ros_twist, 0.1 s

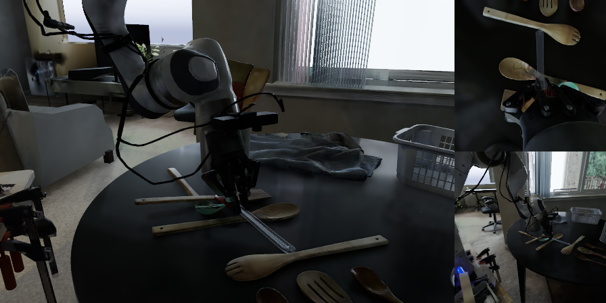R 618 -126 22, 13 -43 -90, -95 -30 0, 18. Camera 417 -732 373, 26 90 -34, 96 -27 0

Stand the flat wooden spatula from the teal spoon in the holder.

twist: {linear: {x: 0.000, y: 0.004, z: -0.002}, angular: {x: 0.00, y: 0.01, z: 0.03}}
gripper: {position: 0.000}
